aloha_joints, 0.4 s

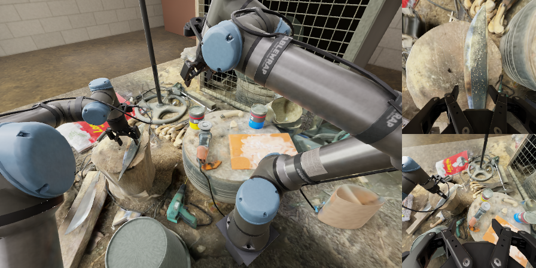R joints -73 -54 -112 -78 84 15, 373 -387 625, 47 2 -88, 1 -100 -1, 88. L joints -116 -129 -72 -70 86 11, 591 -129 299, -3 -9 -100, -61 -79 9, 76. Camera -135 -40 919, 61 -43 -66, -59 -81 -1
[-2.022, -2.250, -1.256, -1.217, 1.499, 0.200, 0.87, -1.272, -0.945, -1.951, -1.355, 1.468, 0.258, 1.00]

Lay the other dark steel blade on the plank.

[-2.037, -2.266, -1.244, -1.214, 1.503, 0.172, 0.87, -1.272, -0.945, -1.951, -1.355, 1.468, 0.258, 1.00]
